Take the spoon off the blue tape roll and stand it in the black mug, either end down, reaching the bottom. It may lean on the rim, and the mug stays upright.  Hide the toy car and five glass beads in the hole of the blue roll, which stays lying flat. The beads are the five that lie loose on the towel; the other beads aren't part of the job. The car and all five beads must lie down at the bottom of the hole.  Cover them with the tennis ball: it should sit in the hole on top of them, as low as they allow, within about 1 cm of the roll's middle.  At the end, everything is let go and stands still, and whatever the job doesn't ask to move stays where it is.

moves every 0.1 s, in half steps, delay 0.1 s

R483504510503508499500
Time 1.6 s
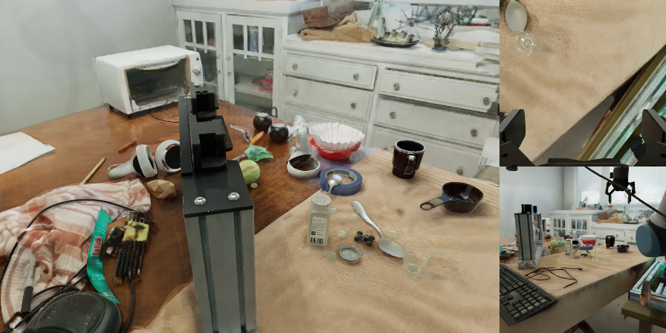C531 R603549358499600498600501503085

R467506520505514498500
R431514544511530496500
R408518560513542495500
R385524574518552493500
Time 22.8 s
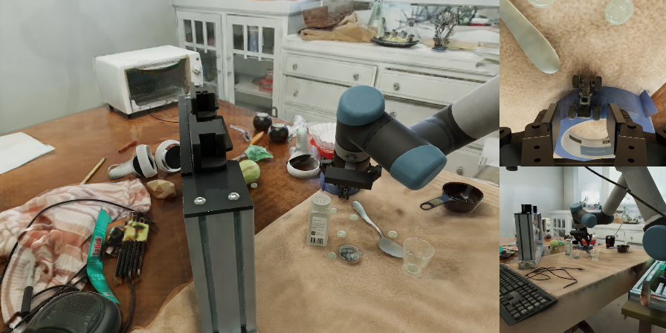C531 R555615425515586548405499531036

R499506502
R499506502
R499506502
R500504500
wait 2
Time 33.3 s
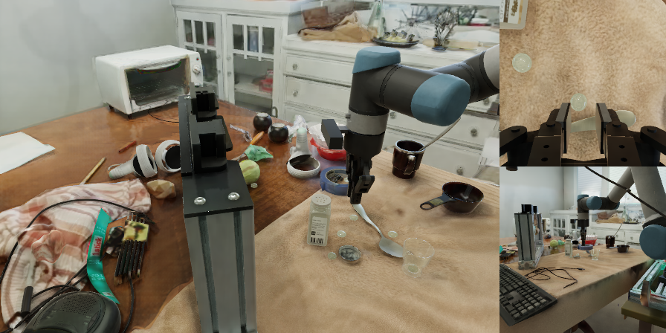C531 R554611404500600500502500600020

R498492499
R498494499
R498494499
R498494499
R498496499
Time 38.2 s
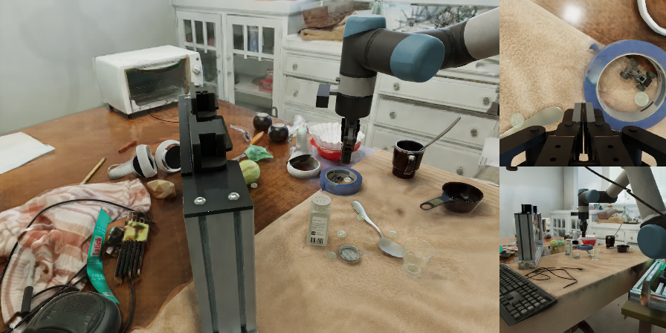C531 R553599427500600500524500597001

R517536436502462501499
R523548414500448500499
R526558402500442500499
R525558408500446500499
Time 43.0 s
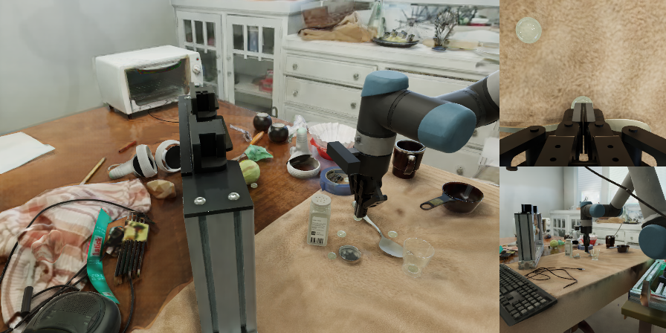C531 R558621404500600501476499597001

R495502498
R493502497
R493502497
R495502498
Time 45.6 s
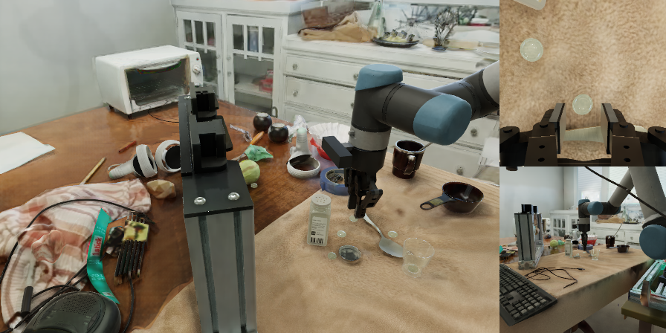C531 R555617403500600499486501599028

R487488499502528501500
R493490501502514501500
R496492500502506501500
R498494504
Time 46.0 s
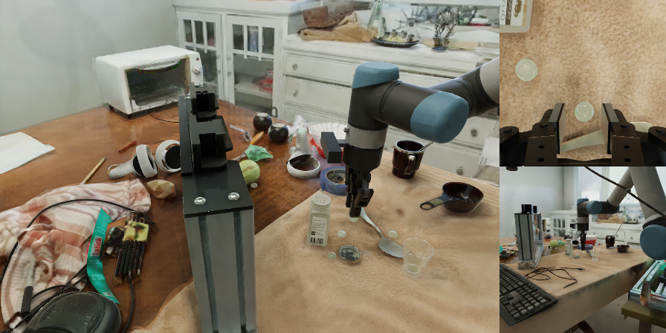C531 R553616403500600500502500600028

R499494502
R499494502
R499494502
R499496502
hold
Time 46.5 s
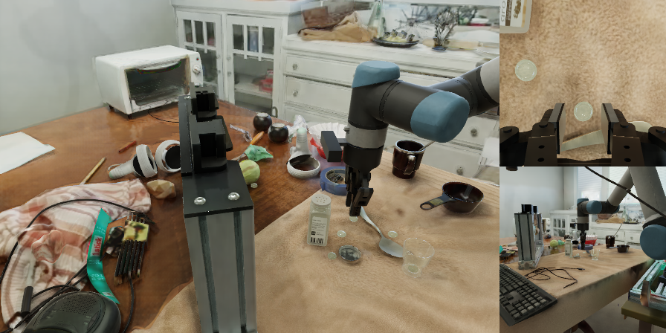C531 R553616403500600500502500600028

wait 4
R500516500
R500534500
R501542498
R502538496
R502524496
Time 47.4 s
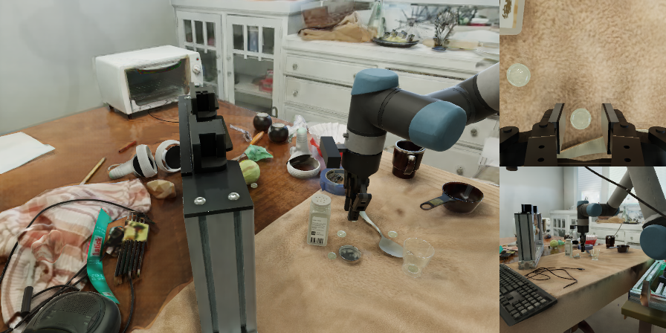C531 R553620403499600501502499600028

R502516496
R503510497
R503508497
R502508496
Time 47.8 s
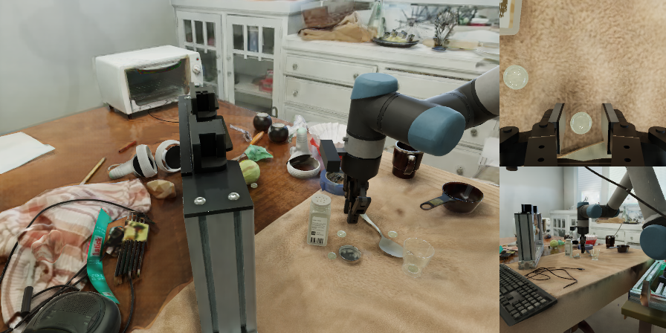C531 R553621403499600501502499600028

R501506498
R501504498
hold
hold
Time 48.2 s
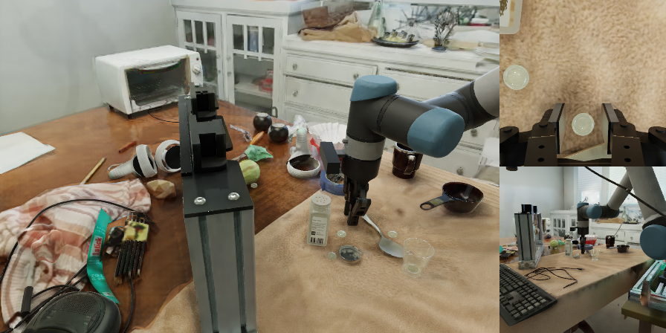C531 R553622403499600501502499600028

hold
R500502500498500499472
R500502500500500500472
R500500500500500500474
R500498500500500500485
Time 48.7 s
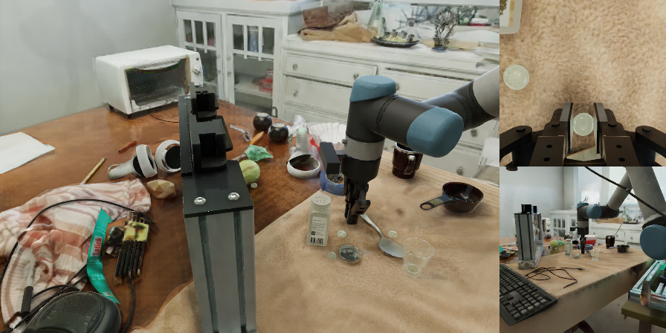C531 R553622403500600500502500600016

R502476501500500500485
R499452502500500500485
R499404508
R496370514500504500490
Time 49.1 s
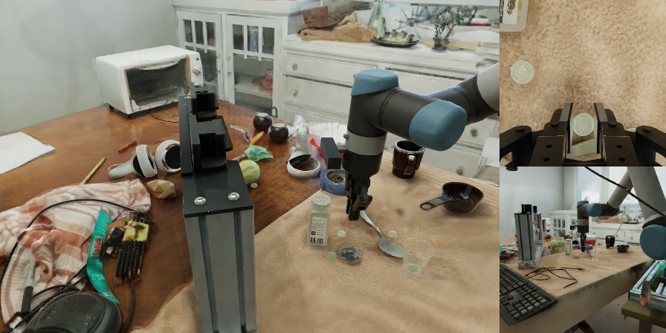C531 R553618403500600500502500600016

R489354541502510501490
R480360565502516501490
R484412611502528501490
R494456637502536501490
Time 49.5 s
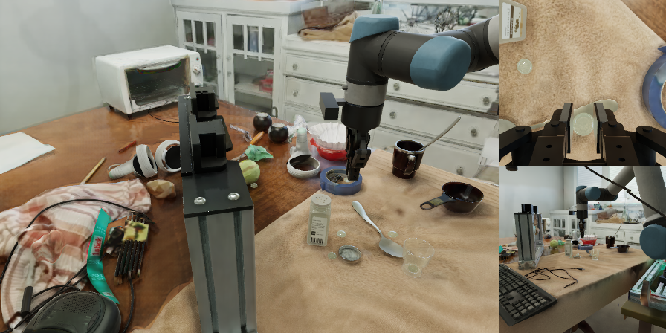C531 R551592413500600500511500599016

R529512644502540501490
R557530630502538501490
R556576586500526500490
R535604555500516500490
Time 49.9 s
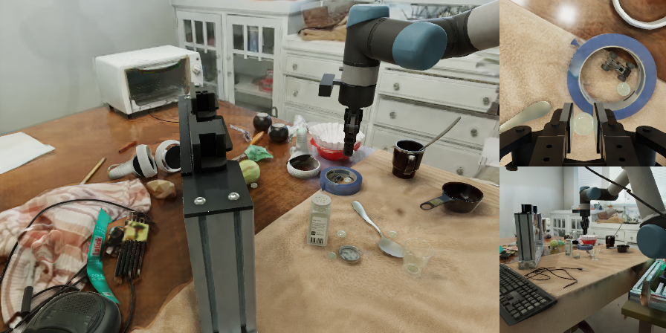C531 R557596434500600500532500595016

R513608521
R506588511
R501556503
R501540503
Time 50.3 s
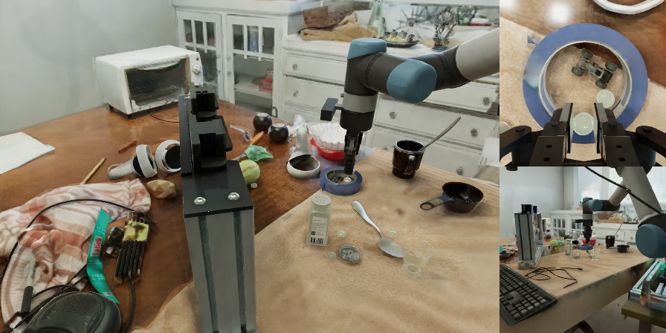C531 R560615439500600500536500593016

R502518501
R502510501
hold
hold
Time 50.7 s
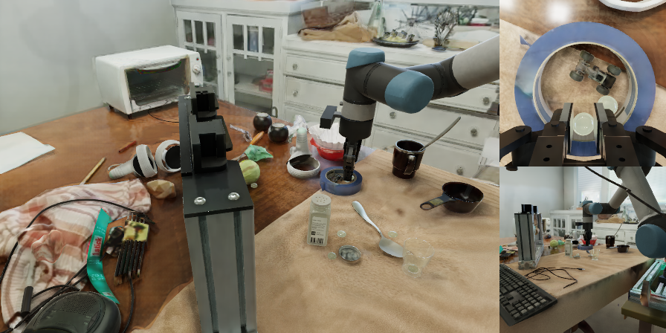C531 R560617439500600500536500593016

hold
R499500502500500500514
R500500500500500500505
R501480498500500500505
R501458494500498500500
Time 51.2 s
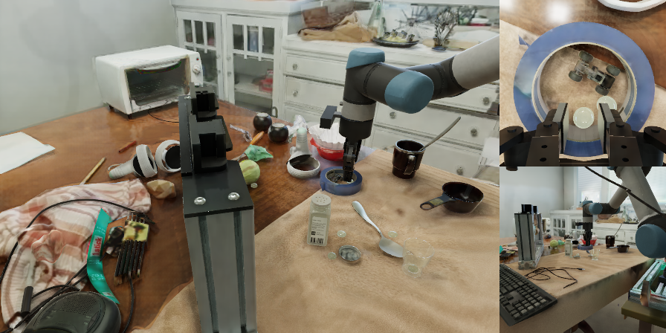C531 R560617439500600500536500593022

R512444453502480501500
R523446412502462501500
R535464371502446501500
R536480363502442501500
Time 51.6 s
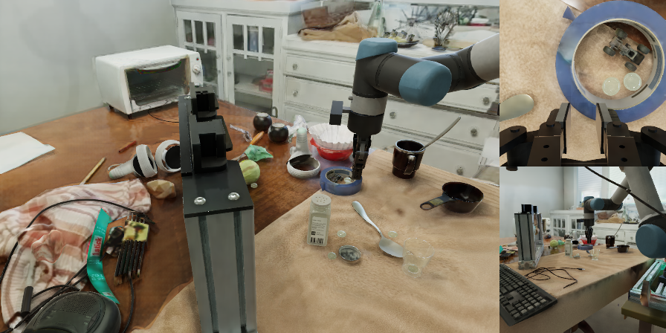C531 R564609426500600500518500598021

R539492358502440501500
R538492359502442501500
R532492377500448500500
R527494394500456500500
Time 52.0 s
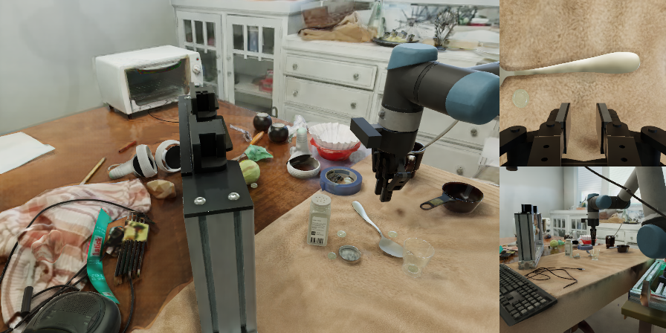C531 R571609400500600500482500598021

R515502432500470500500
R508508458502482501500
R502506486502492501500
R501500494
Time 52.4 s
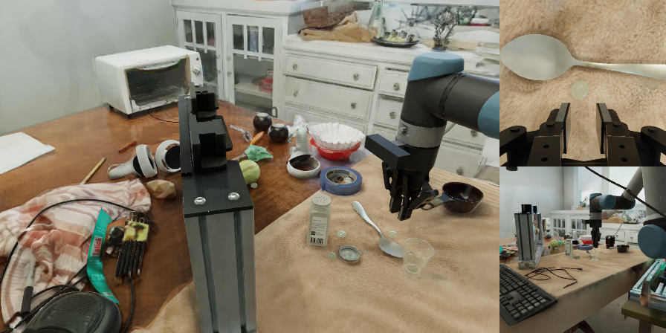C531 R573610391500600500469500595021

R498496499
R498496499
R498496499
R498496499
hold
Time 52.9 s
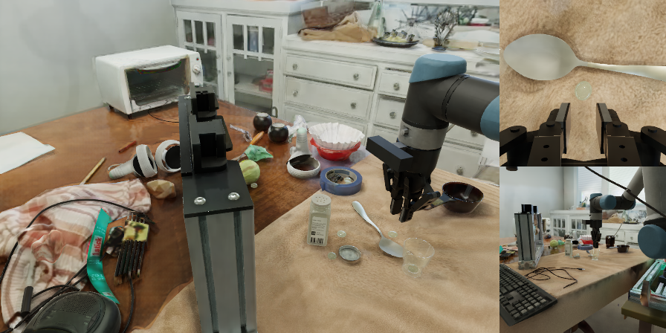C531 R574610390500600500468500595021

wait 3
R502520501500500500507
R502540501500500500507
R502556501500500500507
R500558500
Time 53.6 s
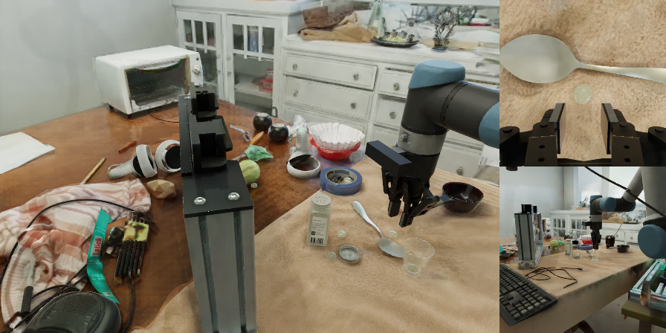C531 R573614390500600501468499595028

R500548500
R500538500
R503520499
R503512499
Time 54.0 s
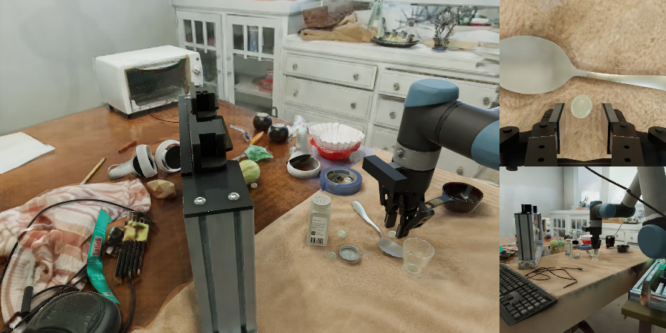C531 R573622391500600501468499595028

R501506498
R500504500
R500504500
R502504501
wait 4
R500500500500500500472
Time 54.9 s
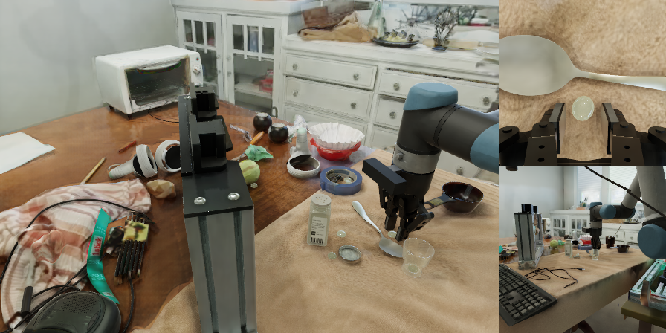C531 R574622390500600500468500595028

R500500500500500500472
R500500500500500500474
R500500500500500500485
R500500500500500500485
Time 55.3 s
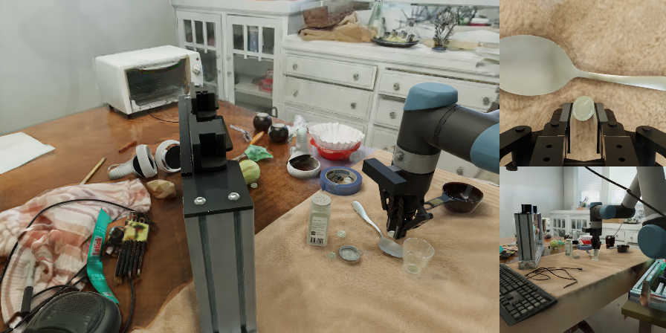C531 R574622390500600500468500595016

R500500500500500500485
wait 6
R500480500
R500460500
R489420515
R481396529
R453414571
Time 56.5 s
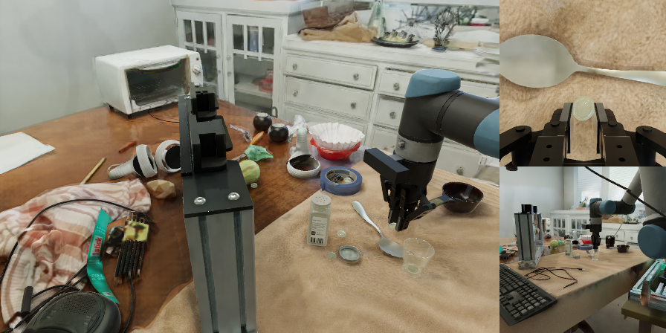C531 R573614392500600500468500595016

R435452598
R428486628
R440492631
R460498640
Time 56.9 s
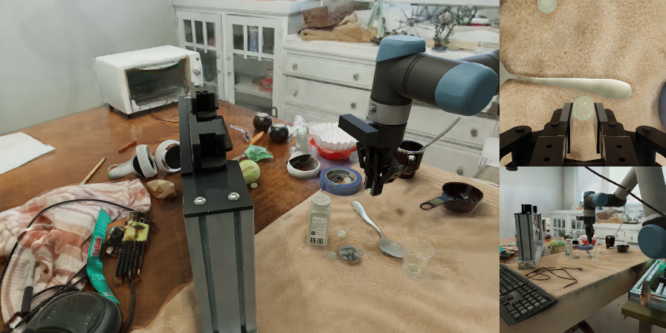C531 R562606410500600500468500595016

R475498642
R491516629
R498532613
R501552566
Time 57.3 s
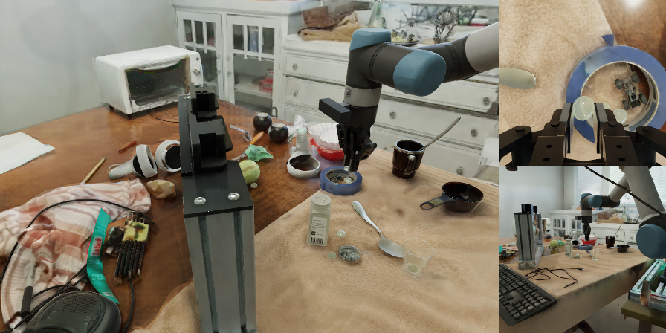C531 R558607434500600501468499595016

R502556531
R501548503
R500536500
R500518500
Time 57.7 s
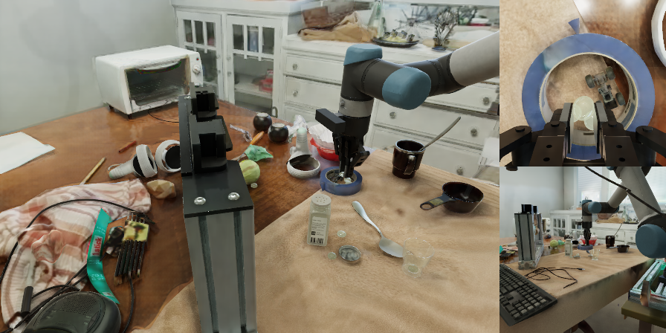C531 R558616440500600501468499595016

R500508500
hold
hold
R499500497500500500514
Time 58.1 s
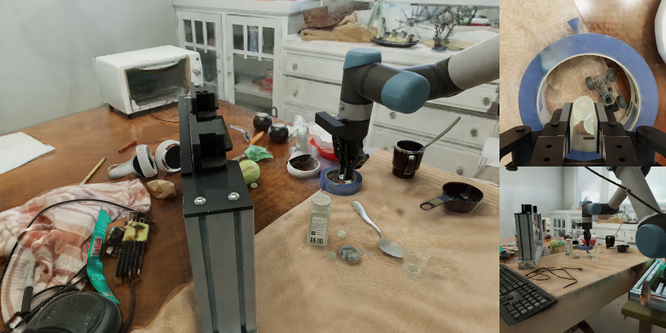C531 R558617440500600501468499595016

R499500497500500500505
R501474498500500500505
R500448500
R500398491500506500500
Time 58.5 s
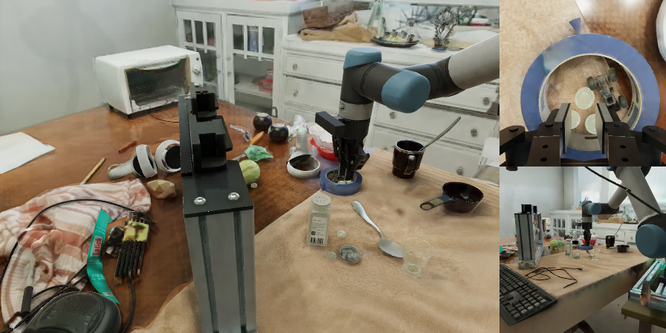C531 R558614440500600500468500595021

R498366486500512500500
R494350454502534501500
R492358429502552501500
R487408390502576501500
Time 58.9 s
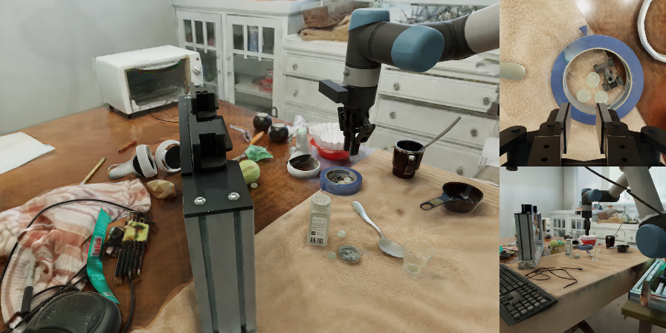C531 R558591433500600500485500599021

R486452374502588501500
R476490361502596501500
R469492366502596501500
R459494370499596502500
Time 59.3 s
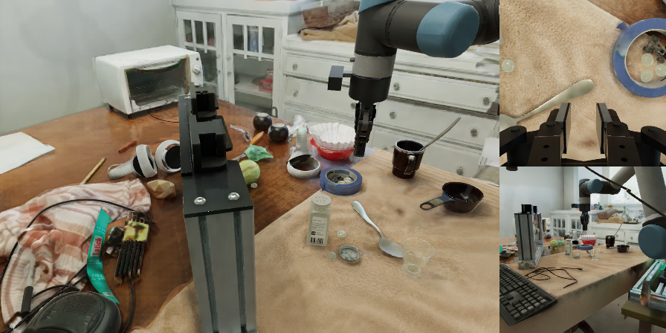C531 R555586413500600500534500594021

R453494372499596502500
R441496376502596501500
R434496377502596501500
R435534390502588501500
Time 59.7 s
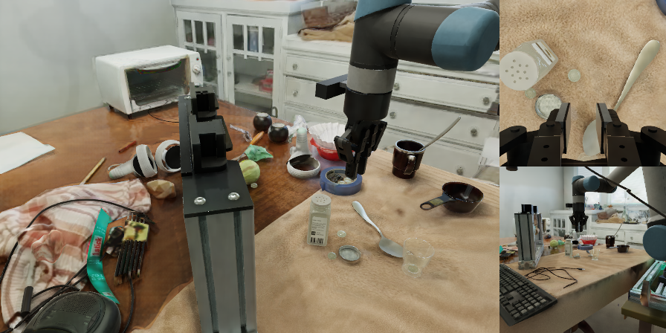C531 R546586390500600500582500558021

R440572399499580502500
R459604434500550500500
R476610461500528500500
R494588489500508500500
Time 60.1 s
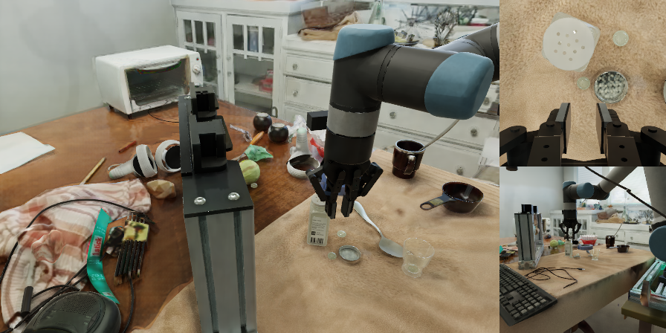C531 R536599375500600500598500518021

R497564492
R499528497
R499514497
hold
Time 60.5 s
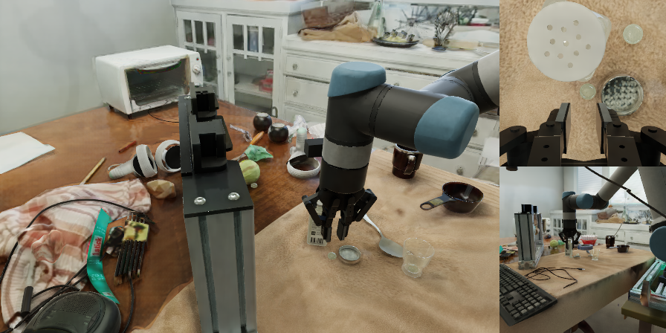C531 R536609374500600500599500515021

hold
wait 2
R503518499500500500479
R503534499500500500479
R503548499500500500481
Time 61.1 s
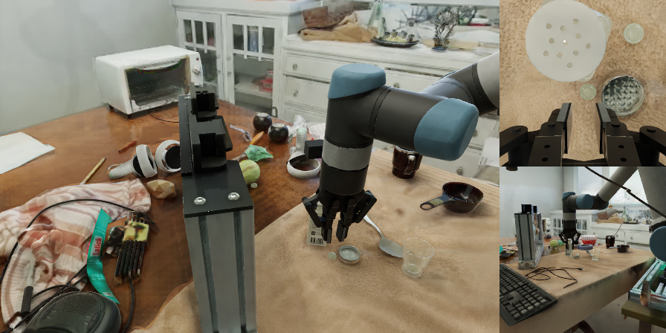C531 R536611373500600500599500515011

R502550501
R502542501
R502532501
R500514500
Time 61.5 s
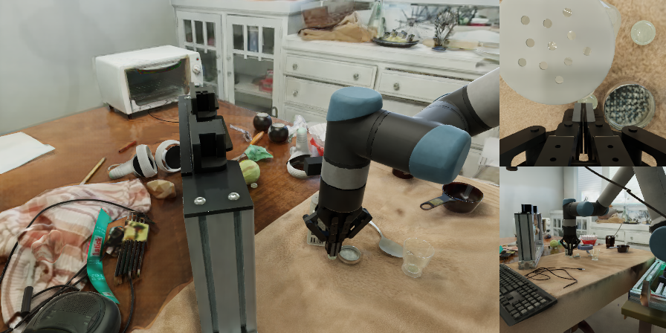C531 R536619373500600500599500515001

R500506500
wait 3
R501502503
R500504500
R498504499
R493502495
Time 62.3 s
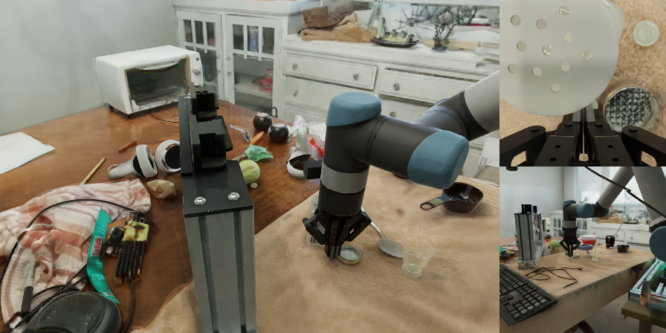C531 R536621373500600500599500515001

R492502492
R492502492
R495502491
R493502490
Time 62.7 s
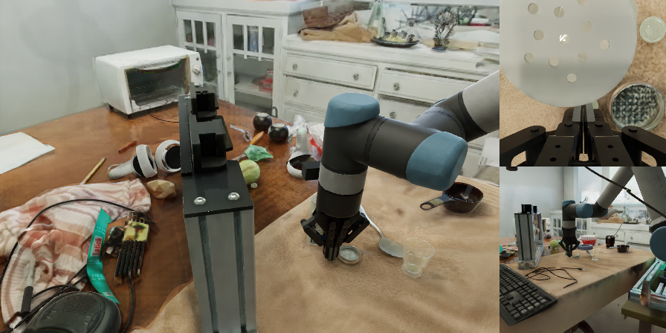C531 R535621373500600500599500515001

R493500490
R492500492
R494500493
R494500493
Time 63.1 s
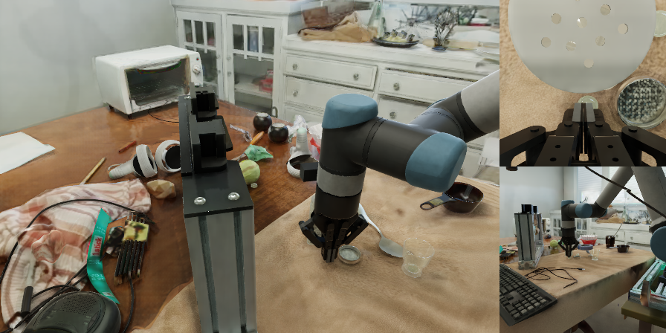C531 R534621371500600500599500515001

R494500493
R494500493
R493500495
R495500496
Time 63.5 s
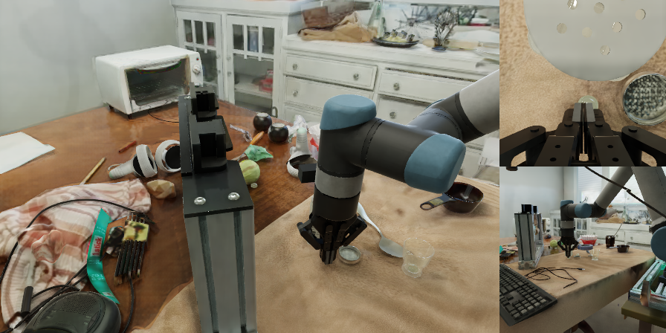C531 R533621370500600500599500515001

R497500497
R495500496
R495500496
R495500496
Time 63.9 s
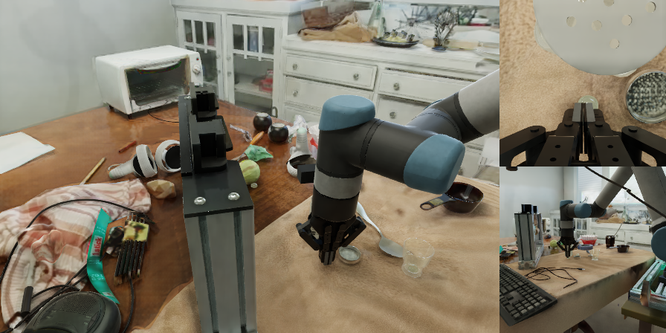C531 R533621370500600500599500515001

R496500494
R496500494
R495500496
R495500496
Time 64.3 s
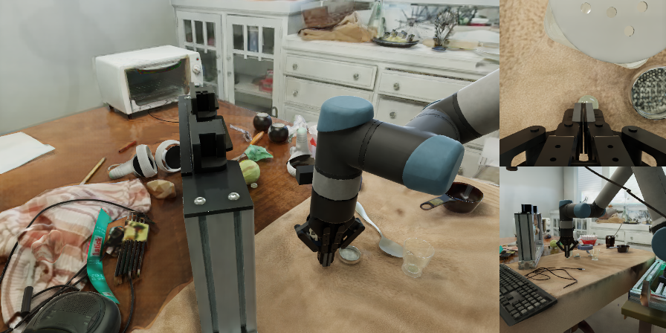C531 R532621369500600500599500515001

R496500498
hold
hold
hold
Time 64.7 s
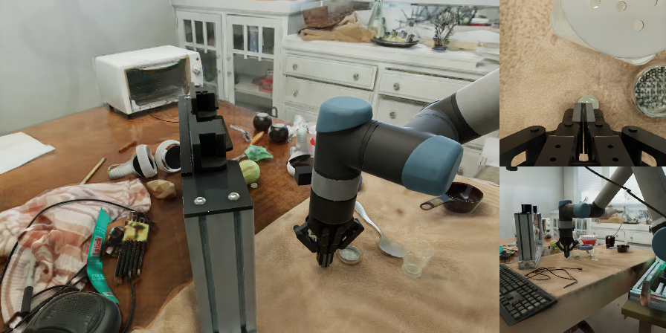C531 R531621369500600500599500515001

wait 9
R500486500500494500527
R501470503500486500527
R499470508500462500526
R499478513500444500513
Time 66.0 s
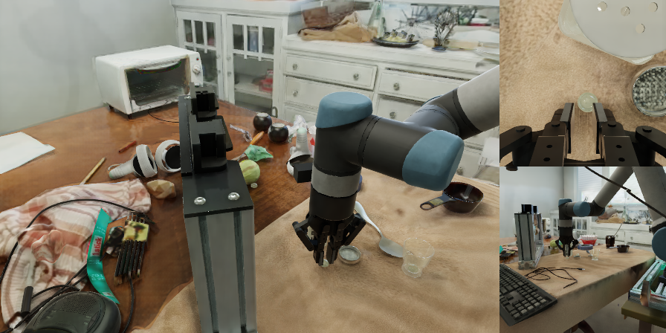C531 R531618369500600500598500521022

R498486514502436501500
R499488513502442501500
R498490510502458501500
R499490508499468502500
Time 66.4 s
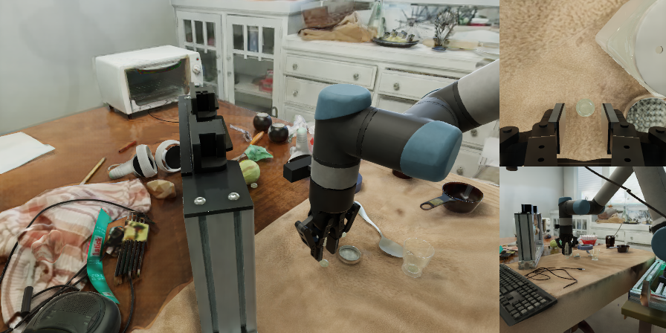C531 R531616371500600500584500554028

R500492504500486500500
R500494504500494500500
R499494502
R499496502
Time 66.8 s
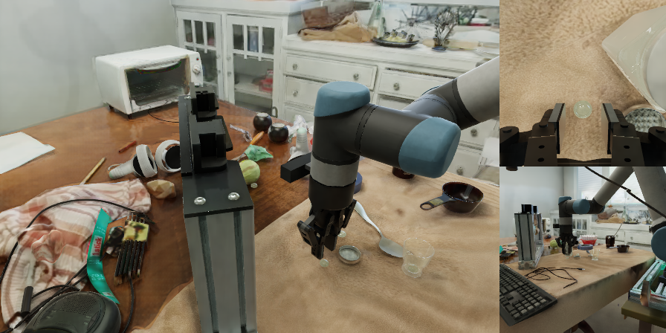C531 R531616371501600500578500562028

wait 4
R498514499
R497532501
R498540499
R501536498
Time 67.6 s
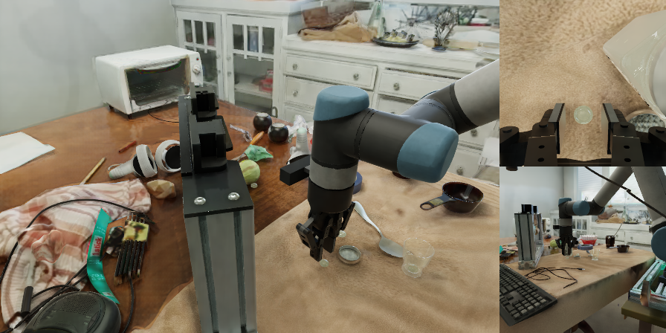C531 R531618372500600500578500562028

R502522496
R501514498
R501508498
R503506499
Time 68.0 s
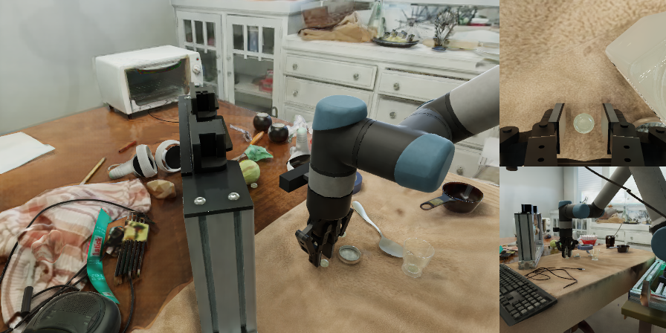C531 R531622372500600500578500562028

R503506497
R502506496
R501504498
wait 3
R500502500500500500472
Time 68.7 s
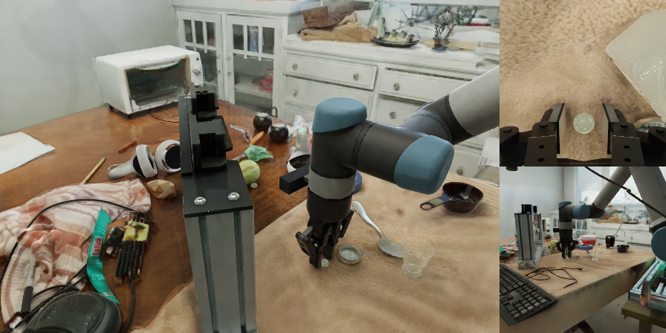C531 R531622371500600500578500562028

R500502500500500500472
R500502500500500500474
R500500500500500500486
R500478500500500500485
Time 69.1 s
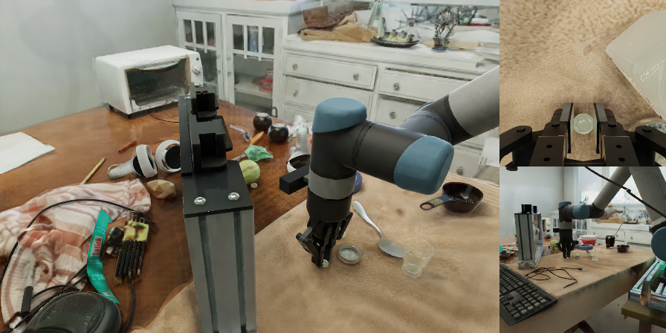C531 R531622371500600500578500562015

R500454500500500500485
R501404503
R502370505
R505342518501502503490
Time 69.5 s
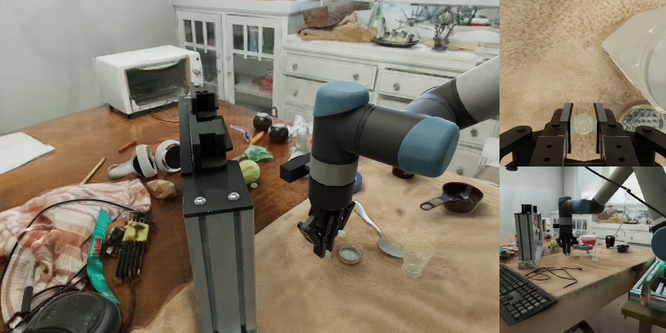C531 R531613371501600499578500562015

R509340530501504503490
R527374573501512503490
R541412605502518501490
R555458638502524501490
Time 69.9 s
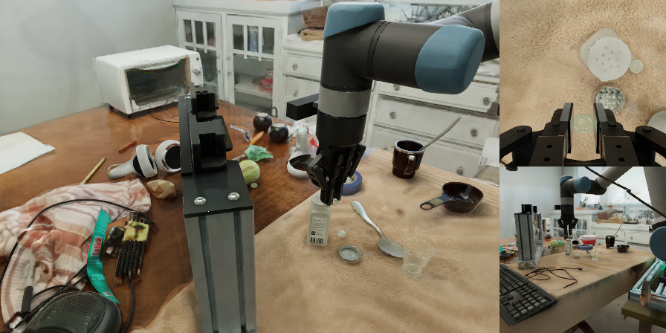C531 R534588379500600500581500559015

R557478643502526501490
R561494649500526500490
R559496648500526500490
R558498650500526500490
